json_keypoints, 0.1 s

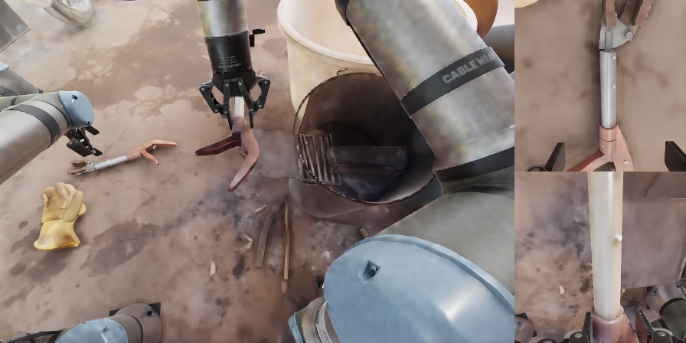R 391 -36 378, -40 -11 -91, -11 -98 17, 42. L 559 421 125, 6 -21 -98, 97 25 0, 88. Camera 77 0 752, 45 -12 -88, -15 -99 6
{"right": {"points": [439.5, -22.8, 487.2, 394.9, -5.5, 372.9, 387.9, -66.4, 383.3]}, "left": {"points": [552.4, 445.7, 241.8, 611.3, 434.6, 124.8, 507.2, 407.4, 124.4]}}

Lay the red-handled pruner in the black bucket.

{"right": {"points": [387.9, -96.0, 546.9, 338.4, -96.2, 437.0, 334.0, -117.3, 441.3]}, "left": {"points": [552.2, 445.7, 241.8, 611.2, 434.6, 124.9, 507.4, 407.5, 124.3]}}
